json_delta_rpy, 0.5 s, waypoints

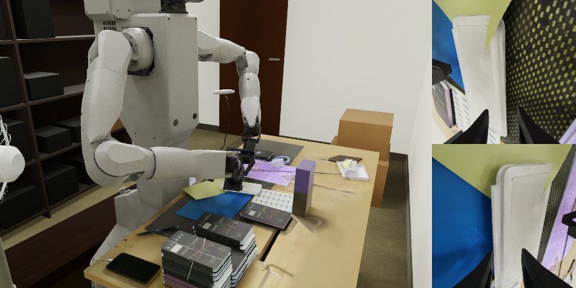R 330 82 44, -20 63 -75, -25 71 66, 27. L 295 210 49, 19 -62 -76, -24 72 -65, 27. Camera 958 -983 679, -53 77 -34, 82 57 0

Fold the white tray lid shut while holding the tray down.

{"right": {"position": {"x": -4.0, "y": 5.0, "z": -16.8}, "rotation": {"roll": 0.4, "pitch": 0.0, "yaw": 0.3}, "grip": 0.31}, "left": {"position": {"x": 6.6, "y": -23.2, "z": -20.5}, "rotation": {"roll": -0.9, "pitch": -0.8, "yaw": 0.1}, "grip": 0.31}}
